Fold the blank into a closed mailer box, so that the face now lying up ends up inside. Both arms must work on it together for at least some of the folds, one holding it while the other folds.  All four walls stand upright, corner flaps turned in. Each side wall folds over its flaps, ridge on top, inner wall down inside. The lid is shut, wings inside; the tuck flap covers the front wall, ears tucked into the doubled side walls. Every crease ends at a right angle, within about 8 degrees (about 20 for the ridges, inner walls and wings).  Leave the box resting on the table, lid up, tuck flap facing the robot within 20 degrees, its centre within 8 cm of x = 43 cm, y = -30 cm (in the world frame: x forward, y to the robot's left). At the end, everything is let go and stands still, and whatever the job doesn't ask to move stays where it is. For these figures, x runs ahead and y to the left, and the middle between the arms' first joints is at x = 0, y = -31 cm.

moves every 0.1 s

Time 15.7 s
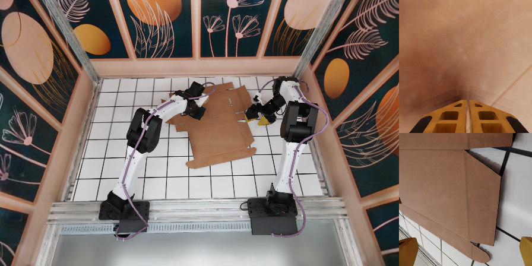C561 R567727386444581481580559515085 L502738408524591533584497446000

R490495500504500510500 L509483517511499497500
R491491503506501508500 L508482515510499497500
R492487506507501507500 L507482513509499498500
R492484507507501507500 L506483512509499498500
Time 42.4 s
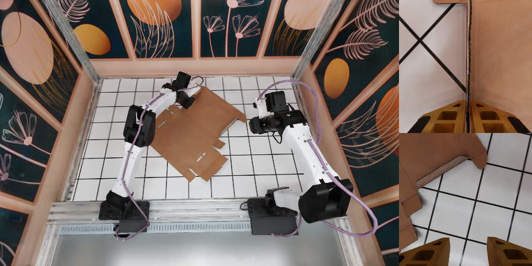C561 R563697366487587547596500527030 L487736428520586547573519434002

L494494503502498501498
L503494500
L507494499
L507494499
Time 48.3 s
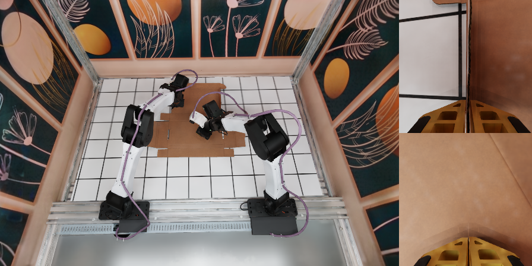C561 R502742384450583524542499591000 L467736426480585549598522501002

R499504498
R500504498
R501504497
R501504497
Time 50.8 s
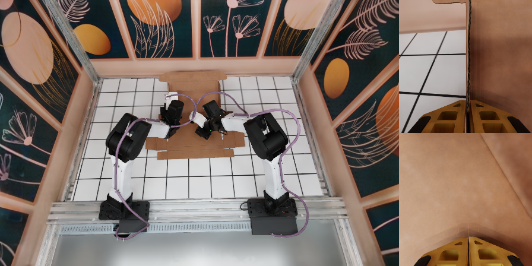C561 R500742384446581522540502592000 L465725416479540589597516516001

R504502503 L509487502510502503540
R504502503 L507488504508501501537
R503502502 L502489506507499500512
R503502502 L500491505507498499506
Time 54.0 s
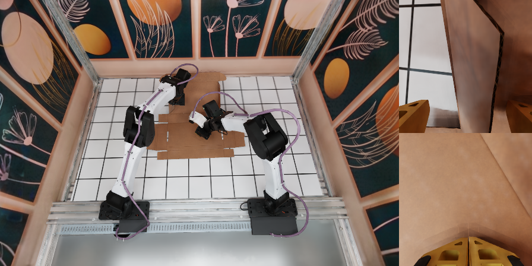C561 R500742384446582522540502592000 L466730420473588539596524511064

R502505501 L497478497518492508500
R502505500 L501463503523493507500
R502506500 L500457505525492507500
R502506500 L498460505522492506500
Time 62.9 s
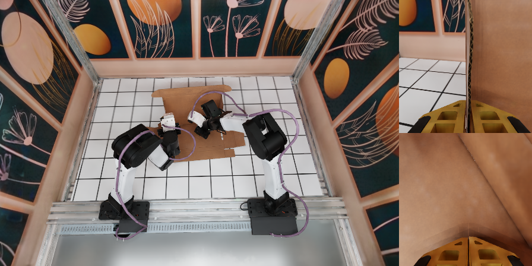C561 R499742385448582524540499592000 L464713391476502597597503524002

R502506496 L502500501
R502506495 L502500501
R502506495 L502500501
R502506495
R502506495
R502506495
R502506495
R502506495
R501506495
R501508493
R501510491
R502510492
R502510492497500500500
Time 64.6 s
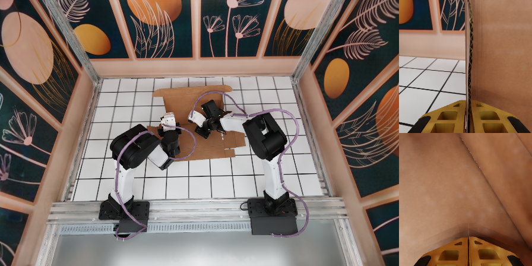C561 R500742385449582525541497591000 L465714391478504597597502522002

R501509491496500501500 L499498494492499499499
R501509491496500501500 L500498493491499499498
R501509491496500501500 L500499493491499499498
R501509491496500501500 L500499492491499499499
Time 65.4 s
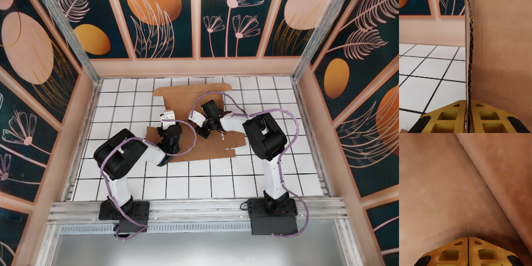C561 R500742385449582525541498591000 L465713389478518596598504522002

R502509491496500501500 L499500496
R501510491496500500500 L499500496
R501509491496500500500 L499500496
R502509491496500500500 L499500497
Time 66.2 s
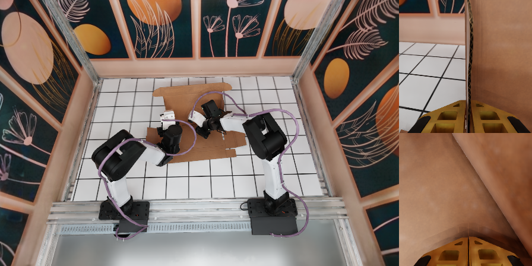C561 R500742385448582525541498591000 L466713388478520596598504521002

R502509491497500500500 L498500498
R502510491496500500500 L498500498
R502510491496500500500 L498500498
R502509491497500500500 L498500499
R502509491496500500500 L498500499
R502510491496500500500 L498500499
R502510491496500500500 L498500500
R502509491497500500500
R502509491497500500500
R502510491496500500500 L498500500
R502509491496500500500 L498500502497499500498
R502509491496500500500 L498500504493499500498
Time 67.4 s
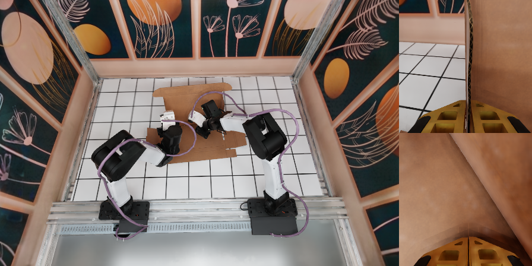C561 R500742385448582525541498591000 L466713388479520596598504521002

R502509491497500500500 L497500508486499499498
R502510491497500500500 L497500513481499498498
R503510491497500500500 L496502517477499498499
R503510491496500500500 L496504517475499497498
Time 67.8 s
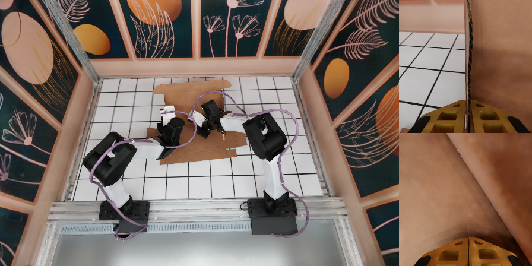C561 R499742386448581526541497591000 L466712390479532592598506521002

R503511490496500500500 L495506516474499496498
R502511489496500500500 L494507514473499496498
R502511488495499500500 L493509512473498495498
R502511488495499500500 L493510511473498496498
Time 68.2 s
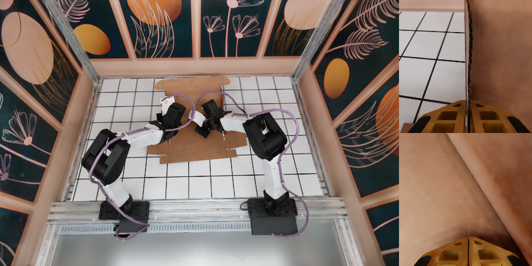C561 R499741386448581526541497591000 L466713395481556581598508517002

R502511488495499500500 L493512511473497496498
R502511488495500500500 L493513510474497496498
R502511488495500500500 L493512507480497497498
R502511487495499500500 L492512505482497497498
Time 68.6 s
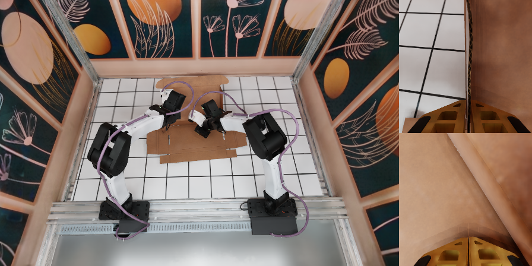C561 R500742386448581527541497591000 L466714399482571568598510515002

R502511487495499500500 L492512504482497497498
R502511487495499500500 L493512506481496497498
R502511487495499500500 L492512504481496497498
R502510487495499500500 L492512503482496497498
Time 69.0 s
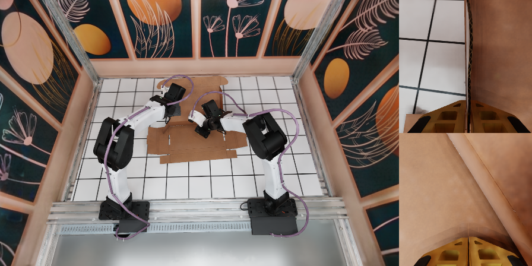C561 R500742386448581526541497591000 L466716401484581557599510514002

R501510488495499500500 L491509501487496498498
R501510488495499500500 L491508500491496498498
R501509488495499500500 L492507499493496498498
R501509488495499500500 L492506499494496498498
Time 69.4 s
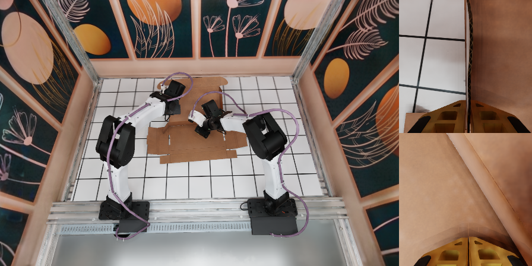C561 R500742386448581526541497591000 L466717401484583553599510513002

R501509488495499500500 L492506499494496499498
R500509489496499501500 L492506499494496499498
R500509489496499501500 L492506498495496499498
R500509489496499500500 L492505498496496499498
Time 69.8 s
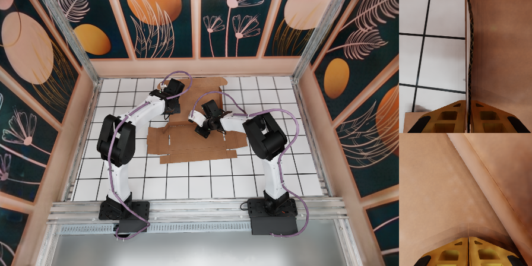C561 R500742386448581526541497591000 L466717402486585550599509513002

R501510488495499500500 L493505497498496500498
R501509488495499500500 L493504498498496501498
R501509488495499500500 L493504498499496501498
R501509488495499500500 L494504498499497502498
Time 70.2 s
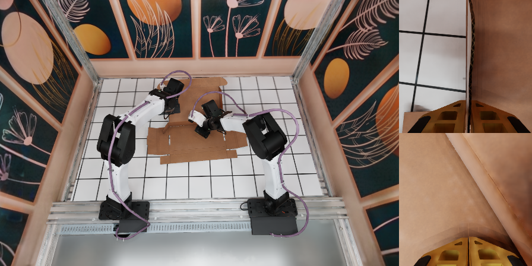C561 R500742386448581526541497591000 L466717402486586549599508514002

R501509489496499500500 L494504498499497502499
R500509489496499501500 L494504498499498502498
R500509489496499501500 L494503498
R501509489495499500500 L494504498
R501510488495499500500 L495504498
R501509488495499500500 L495504498
R501509489496499500500 L496504498
R501509489496499501500 L496503498
R500509489496499501500 L497504498
R501509488495499500500 L497504498
R501510488495499500500 L497503498
R501509488495499500500 L497503498
R501509489495499500500 L497504498
R501509489496499500500 L497503498
R501509489496499501500 L497503498
R500509489496499501500 L497503498
R501509488495499500500 L498503498
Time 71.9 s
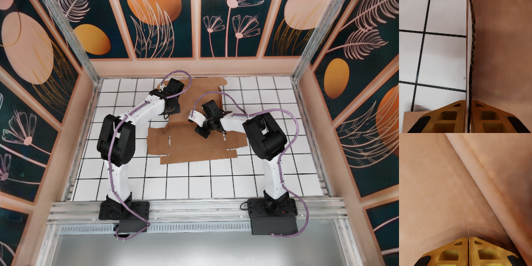C561 R500742386448581526541497591000 L465717401486586549599508515002

R501509488495499500500 L498503498
R501509488495499500500 L498503498
R501509489496499500500 L498503498
R501509489496499500500 L498503498
R501508490496500500500 L499503498
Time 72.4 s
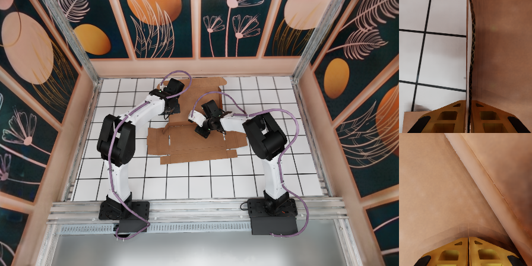C561 R500742386448581527541497591000 L465717401485586549599508515002

R502509490496500500500 L499503498
R502509489496500500500 L499503498
R502509489496500500500 L499503498
R502509489495500499500 L499503498
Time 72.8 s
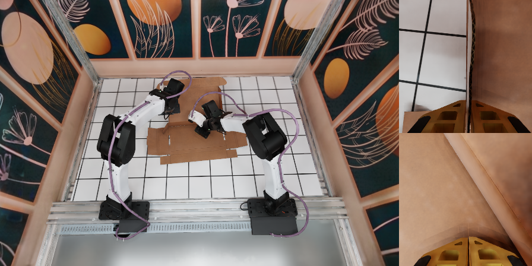C561 R499742386447581527541496591000 L465717401485586549598508515002

R502509489495500499500 L499503498
R502508489495500499500 L499503498
R502494493497500499500 L499503499
R501480498499500500500 L499503499
R500471500 L499503498
R514469498 L499503499
R528468497501500502500 L499503499
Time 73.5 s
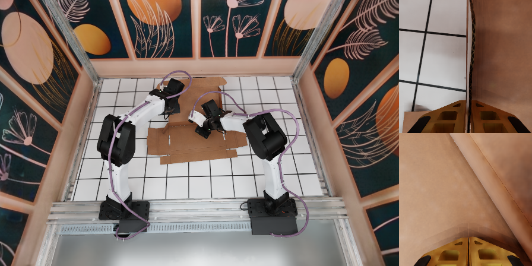C561 R501742385450583524541498591000 L465717401485586549598508516002

R536466496503500504500 L499503498
R542465498504499506500 L500503500
R539463500505498508500 L501503502
R533462500506496510500 L502503504499503500498
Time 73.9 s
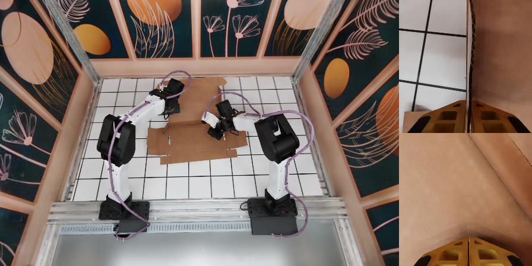C561 R518742382453585523545501589000 L465717401485586549598508516002

R528461500507495510500 L504503509499504500498
R521461502508495511500 L505502513499506500498
R513460504509494511500 L506502515499506500498
R505461505509494512500 L508502520500508500498
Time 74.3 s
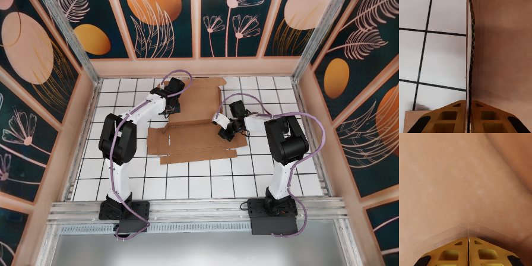C561 R529742380452585521546504589000 L465717402484587547598510516002

R499461506510494512500 L510501523501510499498
R495461507510495512500 L510501524502510498498
R492465508510496511500 L510500523504509497498
R490468511511496510500 L510499523505508497498
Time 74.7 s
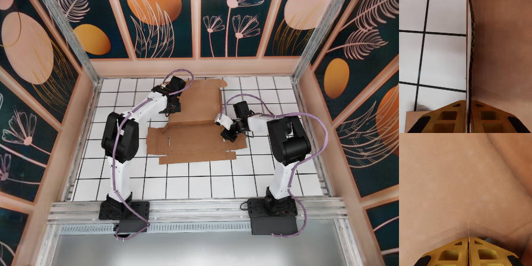C561 R531742379449584519544506590000 L466718403483588545598513513002

R489471511511497509500 L510498523505508496498
R490473511511497509500 L510498524505508496498
R490476512510497509500 L511497524505509496498
R490478511510497508500 L511496524505509496498
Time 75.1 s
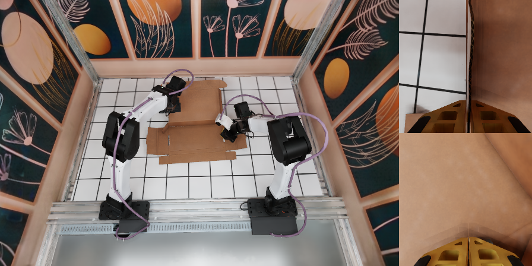C561 R531742379448583521544505590000 L466719404483588545598513512002

R490478511509497507500 L511496523505508496498
R491478511509497507500 L511495522506508496498
R491478511509497507500 L511494521506508496498
R491478510509497507500 L511494521506508496498
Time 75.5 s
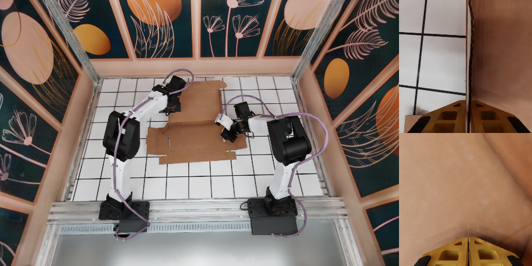C561 R531742380447582521543505590000 L466719404483588544598513512002

R491478510508497507500 L511494521506508496498
R491478510508498507500 L511494521506508496498
R492479510508498506500 L511494521506508496498
R493479509507498505500 L511493521506507495498
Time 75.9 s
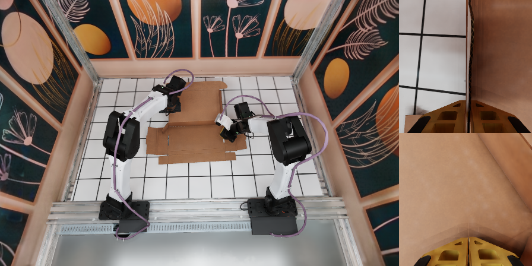C561 R530741380445581522542504591000 L466719404483588544599514510002

R494480509506499504500 L511494521506507495498
R496483507505499503500 L510494521506506495498
R497488506504500502500 L510493521506506495498
R499494505 L510493521506506495498
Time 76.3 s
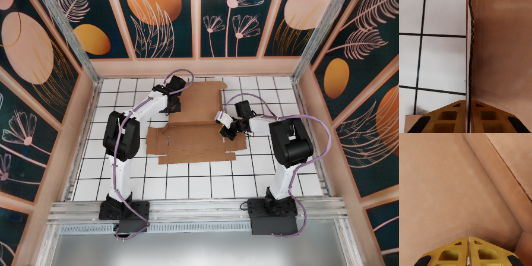C561 R528737381442578525541501591000 L466719404483588544599514510002

R500497503 L510493521506506495498
R500499502 L510493521506506495498
R500499502 L510493521506506495498
R500499502 L510493521506506495498
R500499502 L510493521506506495498
R500499502 L510493521506506495498
R500499502 L510493521506506495498
R500499502 L510493521506506495498
L510493521506506495498
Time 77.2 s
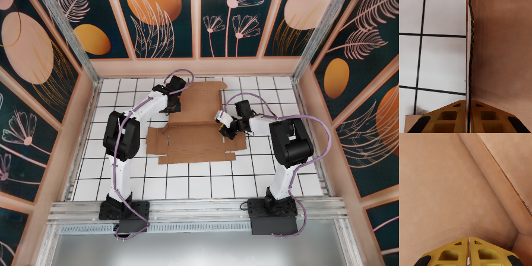C561 R528737382442577526541501591000 L466719404483588544599514510002

L510493521506506495498
L510493521506506495498
L510493521506506495498
R500500500 L500500500500500500498
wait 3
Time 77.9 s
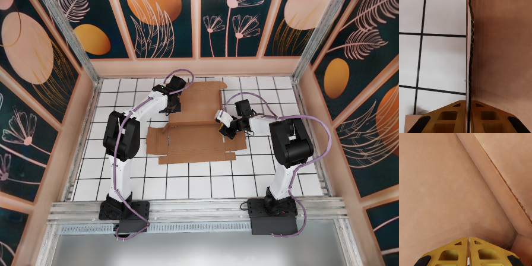C561 R528736382442577526541500591000 L466719404483588544598514511002

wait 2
L501495501
L501490501
L502490504
L504490509501503499498
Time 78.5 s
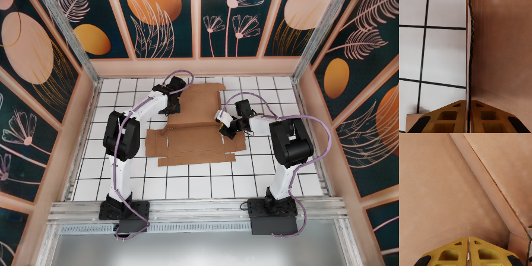C561 R528736382442577526541500591000 L464720401481590540598516512002

L509488519504505498498
L512486527505506497498
L513486532506507496498
L514485534508508496498
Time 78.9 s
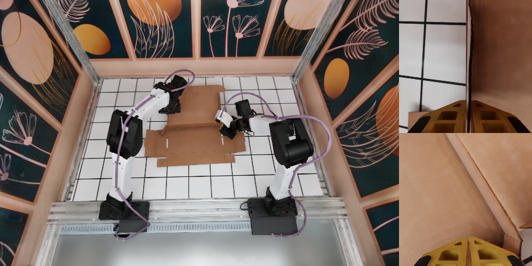C561 R528736382442577526541500591000 L464721402479591536598519510002

L514484536510507495498
L515483538511507494498
L515483540512507493498
L514485538512506493498
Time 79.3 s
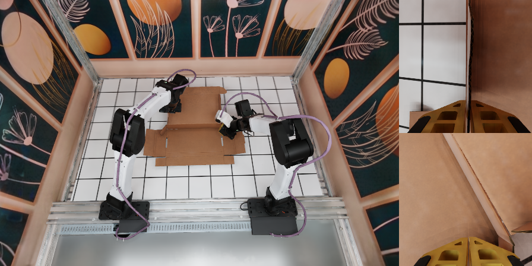C561 R528736382442578526541501591000 L465722403478592533597521507002

L514488537513505492498
L514488536514505492498
L513488536514505491498
L513488536514505491498
L513488536514505492498
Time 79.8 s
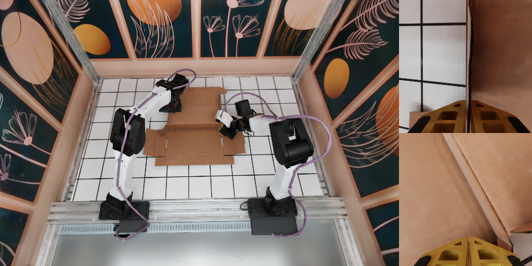C561 R528736382442578526541501591000 L465722403478592532597521506002

L513488535514505492498
L513488535514504492498
L513488535514504492498
L513487534515502493498
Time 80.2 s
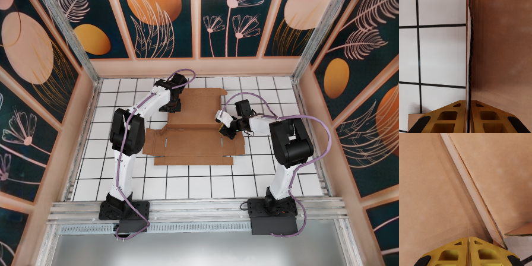C561 R528736382442578526541501591000 L465722403480593532598520503002

L513487533515501493498
L513486531515501494498
L513485529514500494498
L512486526513500494498
